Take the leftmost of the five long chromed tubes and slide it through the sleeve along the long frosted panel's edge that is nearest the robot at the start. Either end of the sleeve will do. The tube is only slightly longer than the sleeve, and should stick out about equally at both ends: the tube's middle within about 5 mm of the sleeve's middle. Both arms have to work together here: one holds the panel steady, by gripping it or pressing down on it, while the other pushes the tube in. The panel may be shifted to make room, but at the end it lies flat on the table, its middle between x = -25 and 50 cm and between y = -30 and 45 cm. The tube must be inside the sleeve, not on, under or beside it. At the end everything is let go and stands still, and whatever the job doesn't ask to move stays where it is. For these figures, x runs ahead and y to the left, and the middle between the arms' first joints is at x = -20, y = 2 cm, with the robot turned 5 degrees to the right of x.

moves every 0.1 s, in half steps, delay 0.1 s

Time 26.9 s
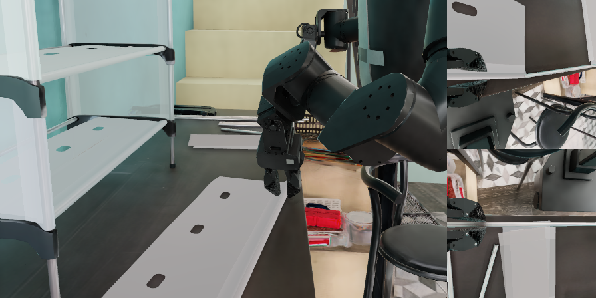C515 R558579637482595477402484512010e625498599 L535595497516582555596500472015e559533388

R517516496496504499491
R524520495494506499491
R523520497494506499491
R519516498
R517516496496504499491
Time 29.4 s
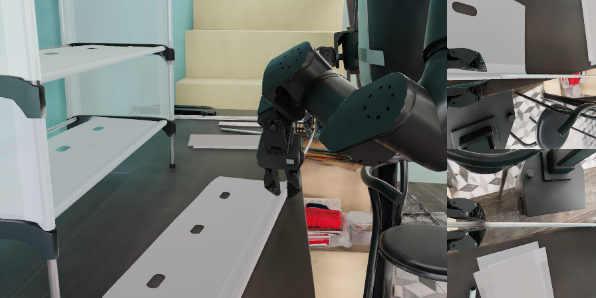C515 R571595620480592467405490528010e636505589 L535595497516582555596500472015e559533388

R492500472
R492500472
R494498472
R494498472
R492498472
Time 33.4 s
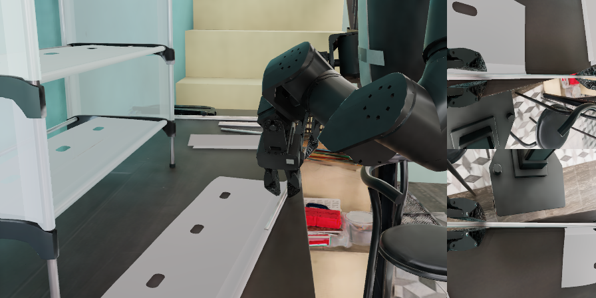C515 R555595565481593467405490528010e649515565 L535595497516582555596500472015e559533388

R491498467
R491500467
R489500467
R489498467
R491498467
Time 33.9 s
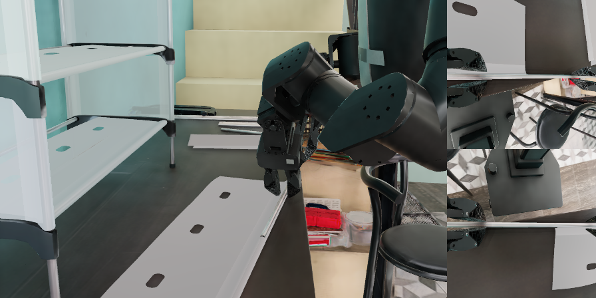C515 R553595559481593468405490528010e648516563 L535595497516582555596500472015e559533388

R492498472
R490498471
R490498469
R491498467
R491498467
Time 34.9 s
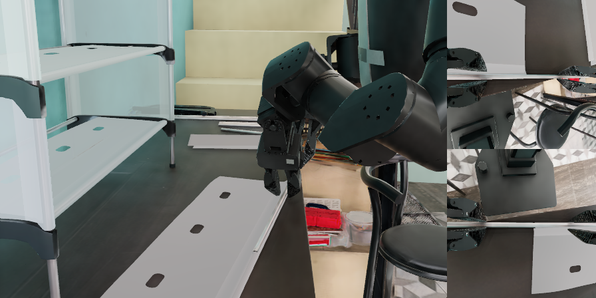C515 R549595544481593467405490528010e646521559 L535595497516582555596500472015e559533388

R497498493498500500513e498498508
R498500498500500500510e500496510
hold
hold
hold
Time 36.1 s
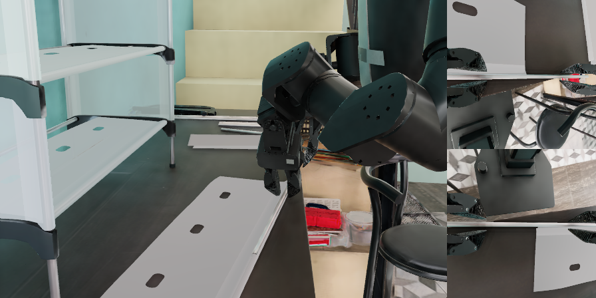C515 R550594548480591464404490528021e647519562 L535595497516582555596500472015e559533388

R509504535
R508502528498502500500
R509502526
R510504531496500499500
R509502533
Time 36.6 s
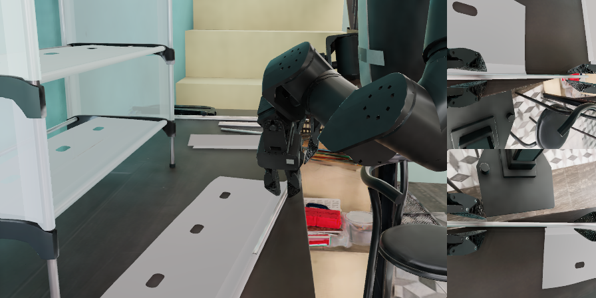C515 R552594554480590461404491528021e647517565 L535595497516582555596500472015e559533388

R511502535498502500500
R512502531
R511504533496502499500
R507502532
R508502530
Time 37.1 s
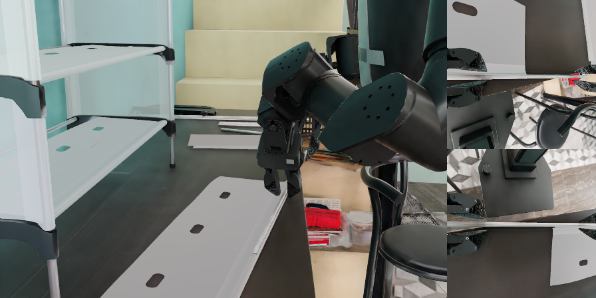C515 R554594561480589458404492528021e647515567 L535595497516582555596500472015e559533388

R507500526498500500500
R510502529496500499500
R509504533496500499500
R509502533
R507500532498502500500
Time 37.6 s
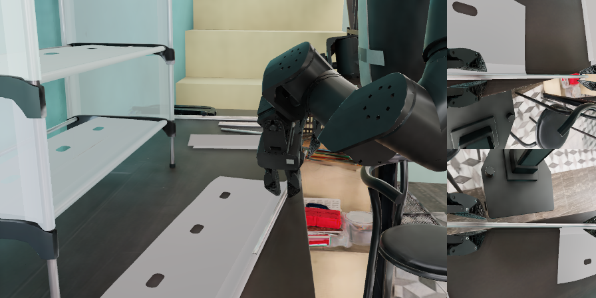C515 R556594568481588456404493528021e647513570 L535595497516582555596500472015e559533388

R505500532496502501500
R507502532
R506502530498500500500
R505500526
R504500529496500499500
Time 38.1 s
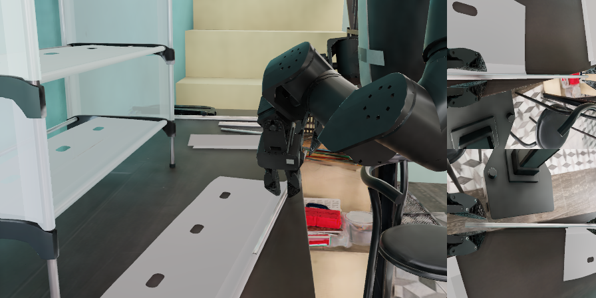C515 R559594575481586453404493528021e645512574 L535595497516582555596500472015e559533388

R505500532
R505500534498502502500
R506500530496502501500
R507500532
R505500532498500500500
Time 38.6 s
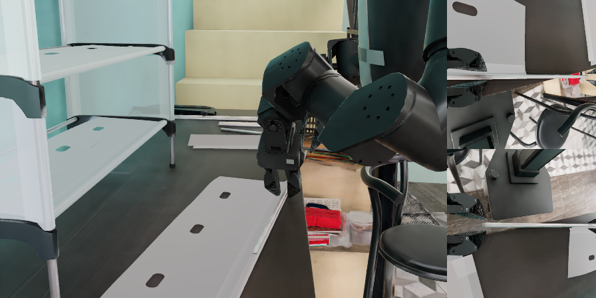C515 R561594582481585450404495528021e643512577 L535595497516582555596500472015e559533388

R504500528496500501500
R502500519496502501493
R501500513496502501493
R499498506498500502481
R497500505500500500484
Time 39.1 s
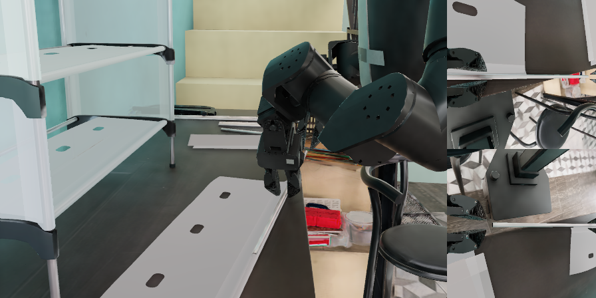C515 R562594586480583448404495528016e641511580 L535595497516582555596500472015e559533388

R496500501500500500491
hold
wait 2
R496500491
R494500480
R492500470498500502500
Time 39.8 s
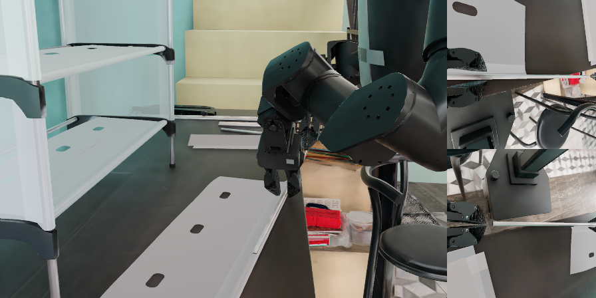C515 R561594586480583448404495528000e641511580 L535595497516582555596500472015e559533388

R495502468
R495502468
R493500468
R496500479
R496500479
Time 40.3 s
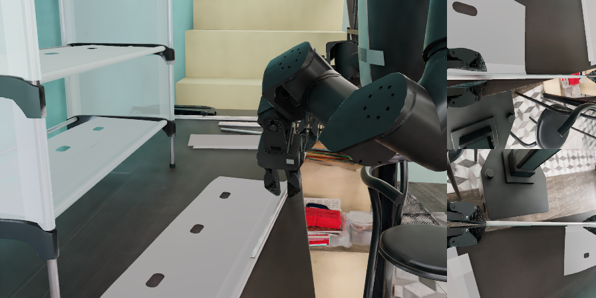C515 R559594579480582447404495528000e642513577 L535595497516582555596500472015e559533388

R495500474
R493500468e507496495
R495500468e507496497
R497500469
R495500468
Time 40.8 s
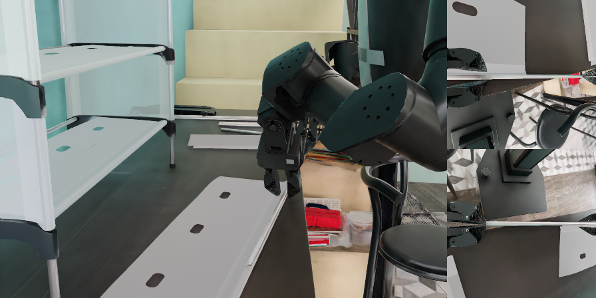C515 R557594574480582447404495529000e643512576 L535595497516582555596500472015e559533388

R494500470
R494500470
R494500470
R493498468
R493498468
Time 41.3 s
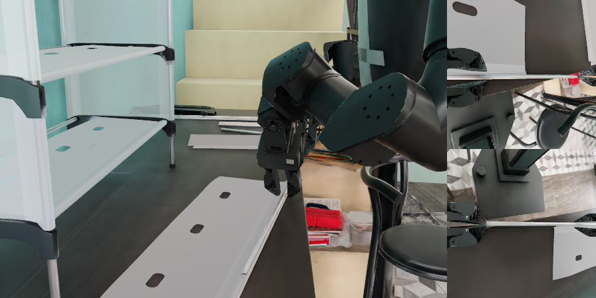C515 R555594567480582447404495528000e644513574 L535595497516582555596500472015e559533388

R493498468
R493500468
R491500467
R491498467
R489496467
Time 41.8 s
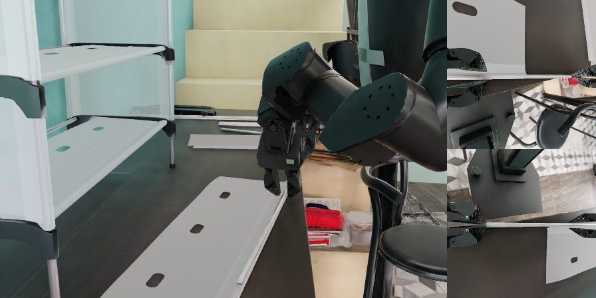C515 R554595559480583447404496528000e645515572 L535595497516582555596500472015e559533388

R488498469
R488498469
R490498469
R489498467
R489498467
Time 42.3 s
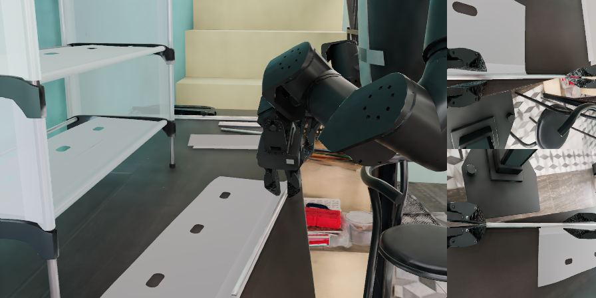C515 R552595553480583447404495528000e645516570 L535595497516582555596500472015e559533388

R489496467
R490496469
R488496469
R489498467
R489498467
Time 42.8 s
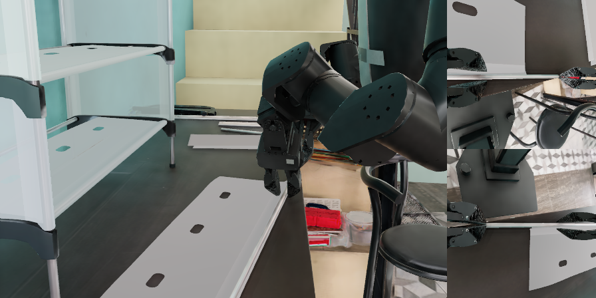C515 R549595545480583447404496528000e644518567 L535595497516582555596500472015e559533388

R489496467
R488496469
R489496467
R489496467
R488496469
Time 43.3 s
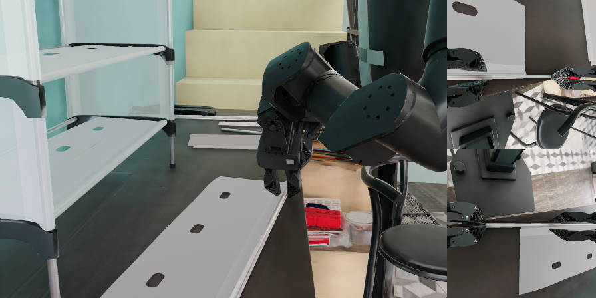C515 R548595539481583447404496528000e644520566 L535595497516582555596500472015e559533388

R492496480
R492498482
R492498480
R491496476
R491496478
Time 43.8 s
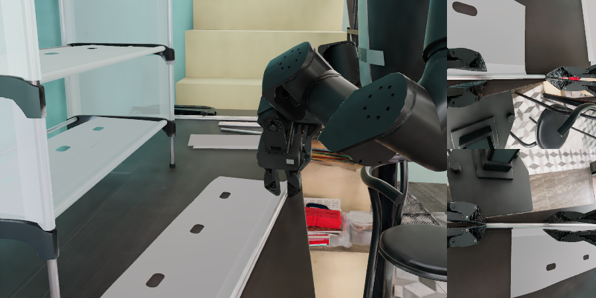C515 R546595533481583447404496528000e643522564 L535595497516582555596500472015e559533388

R492496480
R494496482
R493498484
R493498486
R493496486
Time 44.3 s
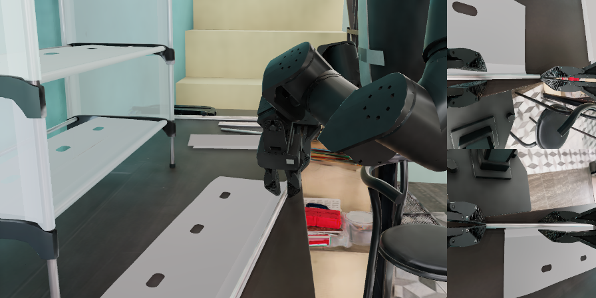C515 R545595529481583447404496528000e642523563 L535595497516582555596500472015e559533388

R493496486
R494496489
R496496489
R496498491
R494498489
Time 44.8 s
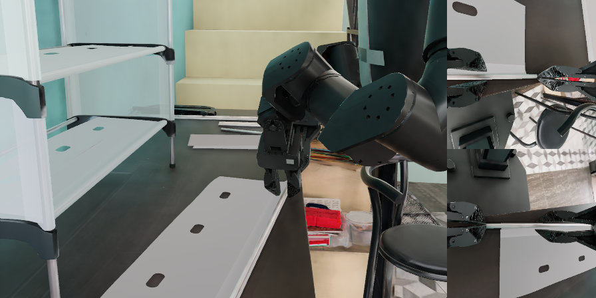C515 R544595527480582447404495528000e641524562 L535595497516582555596500472015e559533388

R494498490
R494496489e497500503
R494496490
R496496491
R496498491
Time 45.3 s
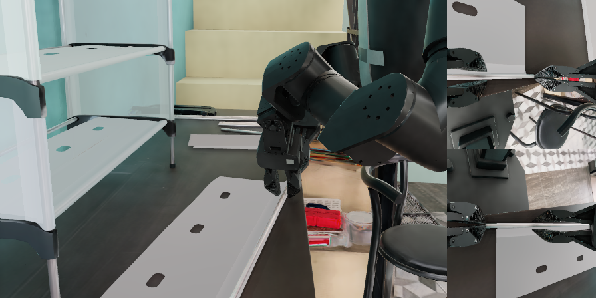C515 R543595525480582447404495528000e641524562 L535595497516582555596500472015e559533388

R496498491
R496496491
R495496495
R497496497
R497498497
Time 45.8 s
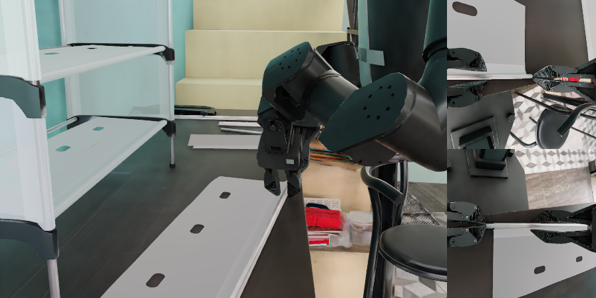C515 R543594523480582447404495528000e640525562 L535595497516582555596500472015e559533388

R498498498
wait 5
R503490507 L500500500500498502521
R505482515 L500500498500498502521
R505486515 L500500498500500500518
R504484511500498500530 L497500497500500500508
R505476507500498500530 L496498499
R502472511500500500524 L496498499
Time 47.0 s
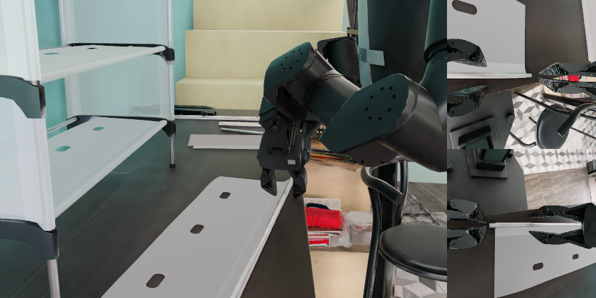C515 R543590525480582446404495528013e641524562 L535595497516582555596500473035e559533388

R504472509500500500509
R504472511
R504472509
R504474509
R503486505 L500488500
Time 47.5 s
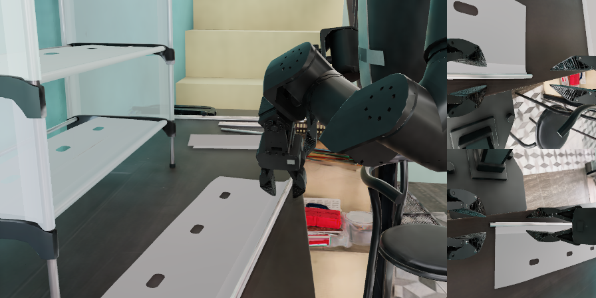C515 R544583527480582446404495528029e643522563 L535595497516582555596500473035e559533388

R502498502 L498480498
L498476500
L500478500
L502480500
L500482500
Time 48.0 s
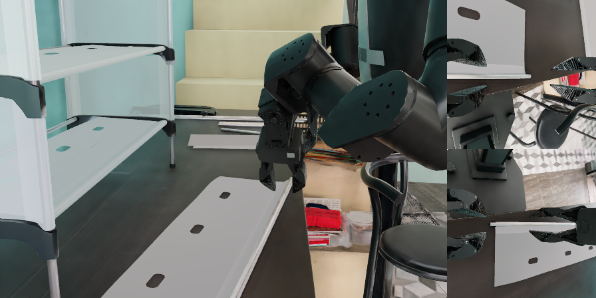C515 R544582528479582446404494528029e643522563 L534591496516582555596500473035e558533387

L500482500
L500484500
L500484500
L502486500
L502488500
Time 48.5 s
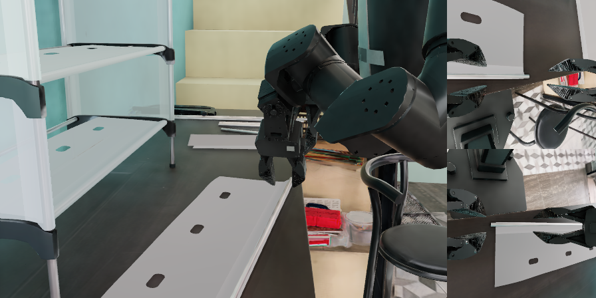C515 R544582528480582446404495528029e643522563 L534588495515582555596500473035e557532386

L502488500
L502488500
L503488503
L503490503
L502490500
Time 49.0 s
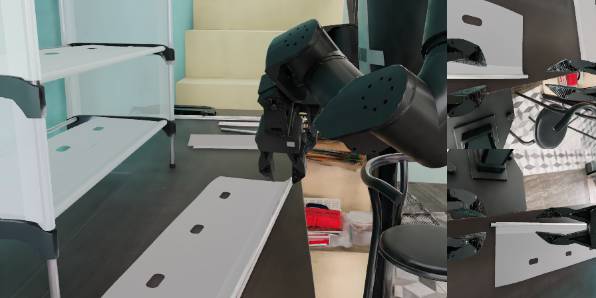C515 R544582528480582446404495528029e643522563 L534586494515582555596500473035e557531386

L502490500
L502490500
L502490502
L502488500
L504488501
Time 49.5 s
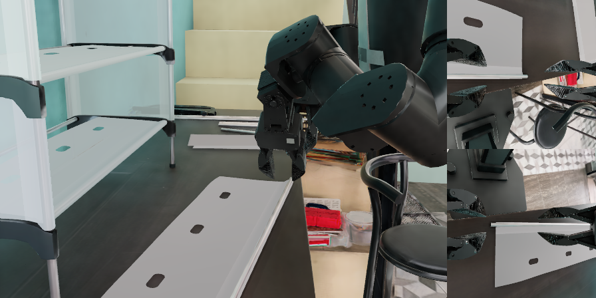C515 R544582528480582446404495528029e643522563 L534584494515582555596500473035e556531385

L503492503
L503496503
L503496503
L503496503
L503496503
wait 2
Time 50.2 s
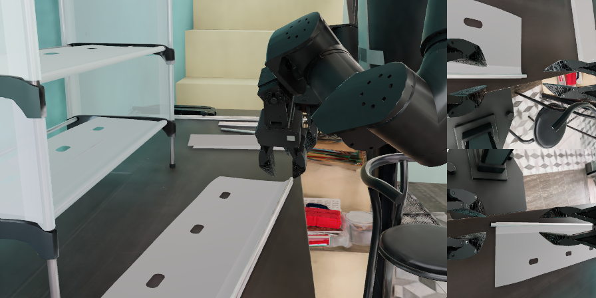C515 R544582528480582446404495528029e643522563 L534583494516582555596500473035e556531385

hold
hold
hold
hold
hold
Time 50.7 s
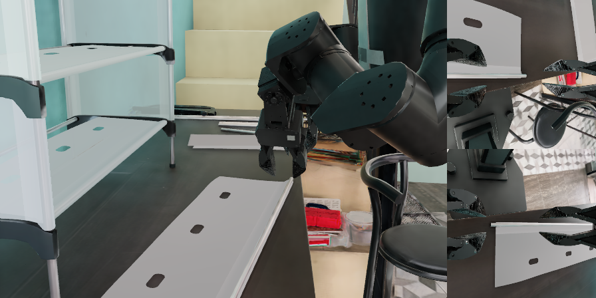C515 R544582528480582446404495528029e643522563 L534583494516582555596500473035e556531385

hold
hold
hold
hold
hold
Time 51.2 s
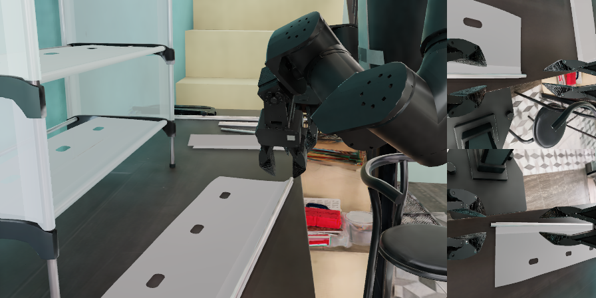C515 R544582528480582446404495528029e643522563 L534583494516582555596500473035e556531385

done
